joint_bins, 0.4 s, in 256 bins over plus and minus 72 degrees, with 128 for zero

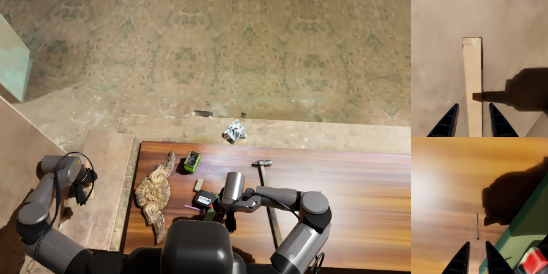R joints -75 -59 81 -119 104 -76 -17, 285 -134 86, -4 0 -100, -14 99 0, 16. L joints -52 77 -69 -66 -82 -62 71, 370 496 44, 0 0 -100, -34 94 0, 30. Camera 53 -37 1326, 41 1 -91, 6 -100 2

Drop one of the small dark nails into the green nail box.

129 131 137 133 134 136 128 37 116 139 135 116 145 103 107 180
